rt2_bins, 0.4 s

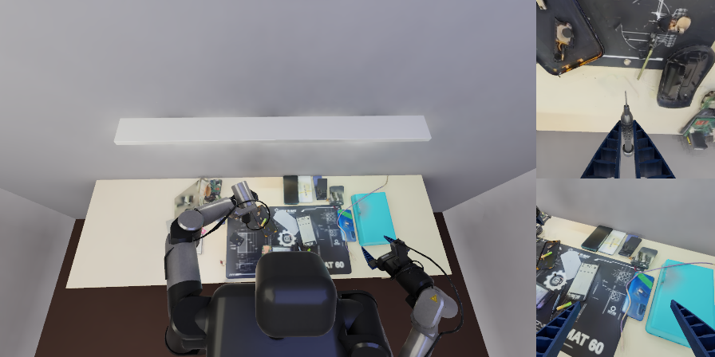R 241 -409 269, 75 32 -58, 39 -92 0, 101. L 513 122 72, 33 6 -94, -13 99 2, 11. Camera 61 28 1272, 42 -2 -91, -1 -100 2

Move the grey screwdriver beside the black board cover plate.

0 128 128 128 128 128 128 0 102 131 119 134 139 56 255
